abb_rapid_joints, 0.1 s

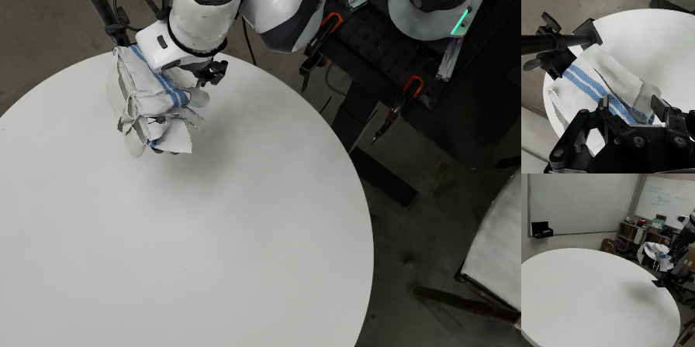R joints -40 9 5 -150 -28 174 -30, 420 -247 246, 19 -16 -97, -39 89 -23, 63. Camera 618 99 1315, -14 -11 -98, -64 77 0
MoveAbsJ [-39.8,9.5,5.1,-150.1,-28.2,173.5,-30.0], vmax, fine, tool0;
g_MoveTo 62.9;

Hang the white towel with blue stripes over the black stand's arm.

MoveAbsJ [-42.5,-1.6,13.4,-154.2,-10.2,163.4,-43.4], vmax, fine, tool0;
g_MoveTo 83.8;
